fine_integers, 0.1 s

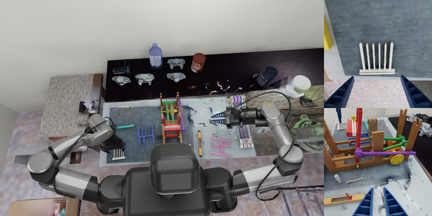R 349 -294 152, 15 85 -50, 98 -18 0, 16. L 214 275 60, -22 -2 -98, 6 -100 0, 73. Camera 21 -1 1133, 39 -1 -92, -6 -100 -2
34864,-29446,15180,-17431,-14597,-10091,1553,21428,27492,6047,31114,1003,-3420,7288

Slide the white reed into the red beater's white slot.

34862,-29445,15179,-17416,-14593,-10110,1528,20979,27568,3843,31114,998,-3547,7378
